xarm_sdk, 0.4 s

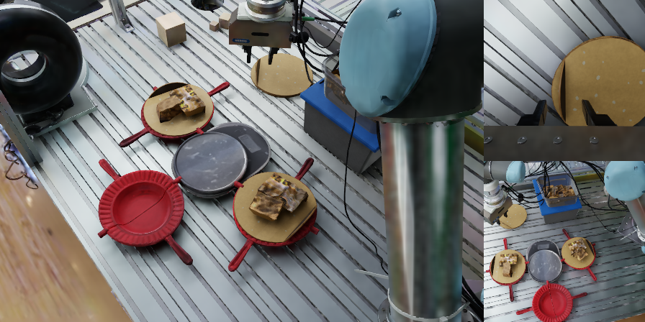R 717 -167 50, 0 0 -100, -72 -69 0, 43. Camera 141 399 729, 44 -39 -81, -65 -76 2
arm.set_servo_cartesian([717.4, -167.0, 49.7, -180.0, -0.3, -46.3])
arm.set_gripper_position(335)

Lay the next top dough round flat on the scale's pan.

arm.set_servo_cartesian([716.6, -166.6, 28.7, -180.1, -0.2, -46.2])
arm.set_gripper_position(343)
